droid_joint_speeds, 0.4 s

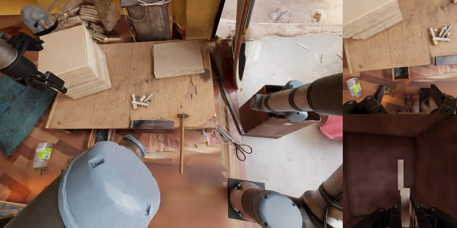R joints -96 -130 -117 -36 89 83, 448 -490 -139, -23 0 -97, -97 -2 23, 18. L joints -35 -68 -108 -94 90 54, 297 502 331, -1 0 -100, 2 -100 0, 88. Camera 81 -4 767, 36 11 -93, 13 -99 -7

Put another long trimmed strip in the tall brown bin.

[0.00, 0.00, 0.00, 0.00, 0.00, 0.00, 0.64, 0.00, 0.00, 0.00, 0.00, 0.00, 0.00, 0.00]
